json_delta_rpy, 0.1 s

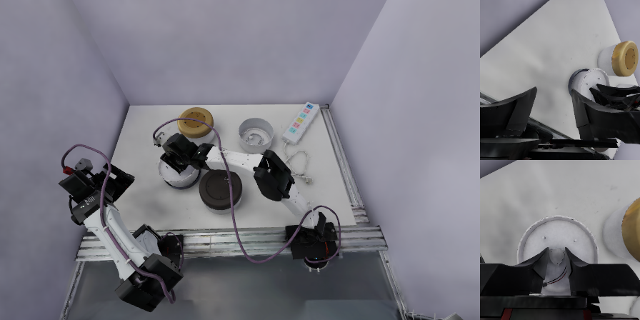R 312 234 104, 40 68 -62, 87 -50 1, 36. L 201 402 162, 73 20 -65, 55 -73 40, 78. Camera -135 6 857, 51 -5 -86, -8 -100 2

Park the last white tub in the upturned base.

{"right": {"position": {"x": -0.7, "y": -0.1, "z": -2.0}, "grip": 0.00}, "left": {"grip": 0.91}}
